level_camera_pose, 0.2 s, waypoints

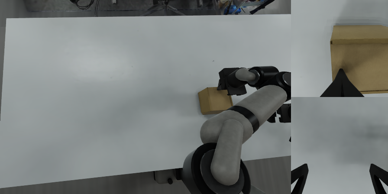R 568 527 5, 0 100 2, -100 0 -6, 89. L 356 530 105, 2 99 -15, 6 -15 -99, 0. Camera 624, 7 99 13, 100 -7 0
R642632251500600502400500494089 L589632276502599485506485401000

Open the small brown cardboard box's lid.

L589633278501599484506484402000
